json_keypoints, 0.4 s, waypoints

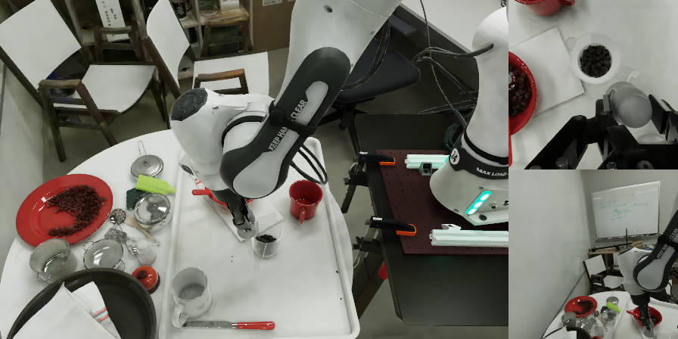R 490 76 193, -24 -3 -97, -19 98 2, 38. Camera 458 556 889, 2 -67 -74, -100 -3 0
{"arm": {"points": [519.8, 80.3, 308.9, 496.0, 47.8, 192.1, 484.8, 105.0, 193.0]}}

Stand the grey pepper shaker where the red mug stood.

{"arm": {"points": [629.4, 19.2, 259.8, 601.3, 2.4, 143.9, 596.8, 22.2, 143.9]}}
